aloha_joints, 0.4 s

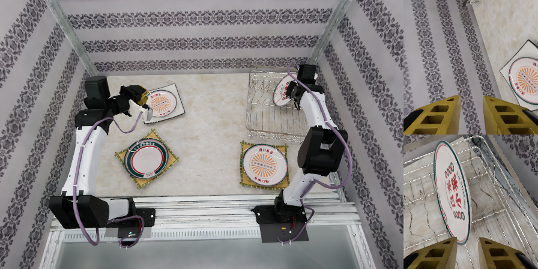R joints -11 104 88 -33 9 19, 478 -418 177, 60 -28 -75, -52 -85 -9, 18. L joints 3 74 77 -35 37 109, 366 207 327, 69 -58 -43, -34 27 -90, 19. Camera -160 5 952, 49 0 -87, -2 -100 -1
[0.051, 1.287, 1.340, -0.606, 0.643, 1.906, 0.20, -0.197, 1.816, 1.543, -0.583, 0.163, 0.331, 0.19]

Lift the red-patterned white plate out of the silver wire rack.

[0.051, 1.287, 1.340, -0.606, 0.643, 1.906, 0.20, -0.209, 1.874, 1.562, -0.539, 0.141, 0.324, 0.20]
